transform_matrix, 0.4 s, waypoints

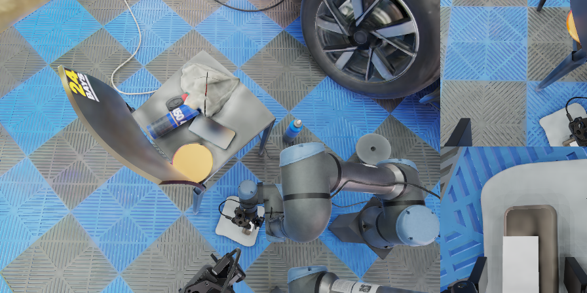R 326 82 52, -38 21 -90, 88 37 -29, 58. L 370 299 756, 49 3 -87, 3 -100 -2, 88. Camera 400 207 1383, 22 -21 -95, -70 -72 0
right matrix: -0.274 0.883 -0.381 0.326 0.904 0.372 0.210 0.082 0.327 -0.287 -0.900 0.052; gripper: 0.058
left matrix: 0.873 0.030 0.488 0.370 0.017 -0.999 0.030 0.299 0.488 -0.018 -0.872 0.756; gripper: 0.088

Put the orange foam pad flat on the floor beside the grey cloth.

right matrix: -0.336 0.909 -0.248 0.350 0.892 0.391 0.225 0.077 0.301 -0.146 -0.942 0.138
